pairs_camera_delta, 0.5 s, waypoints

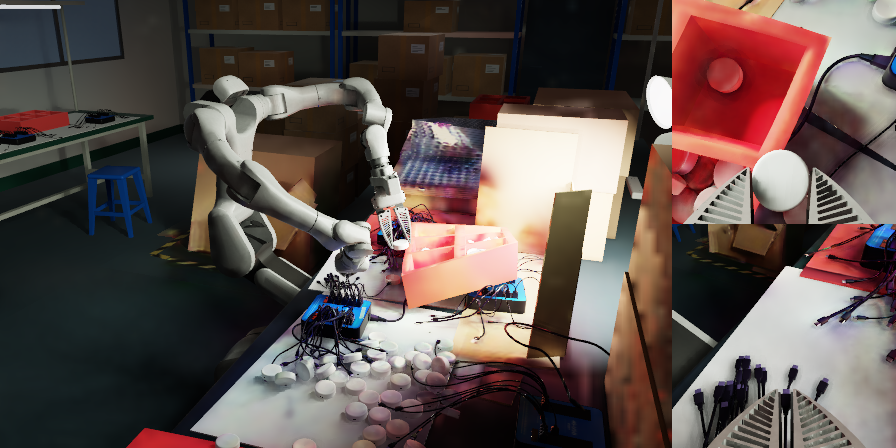R 36 158 1911, -8 36 93, 99 -4 10, 8. L 199 55 1846, 25 97 4, -95 25 -17, 48. Camera 845, 0 -94 -34

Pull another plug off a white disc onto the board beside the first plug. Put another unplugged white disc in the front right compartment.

R: position x=-32 y=+7 z=+0 rotation rx=-2.3 ry=-6.3 rz=-2.3 grip=-8 | L: position x=+53 y=+3 z=-58 rotation rx=-0.7 ry=+2.9 rz=-4.2 grip=-43
